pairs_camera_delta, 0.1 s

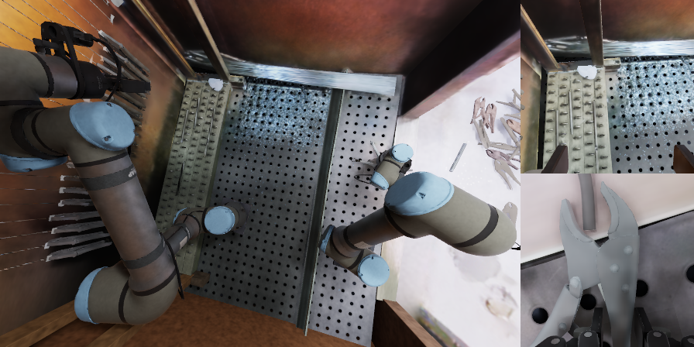R 643 -43 1049, 28 15 95, -44 90 -1, 30. L -348 -251 535, 25 -36 90, 96 24 -17, 87. Camera 1165, -14 -11 -98

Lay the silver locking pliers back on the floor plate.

R: position x=-1 y=+0 z=-1 rotation rx=+0.0 ry=-0.1 rz=+0.0 grip=-3 | L: grip=+1
